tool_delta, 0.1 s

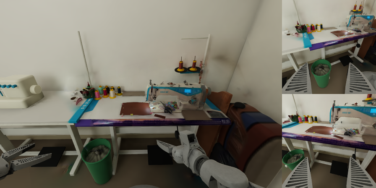R 152 498 435, -23 47 85, 97 0 26, 119. L -467 473 350, 36 47 80, 91 0 -41, 119. Base. Camera 582, 0 45 89, 100 0 0

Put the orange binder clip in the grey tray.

R500500500 L500500500500500500501 B510499500
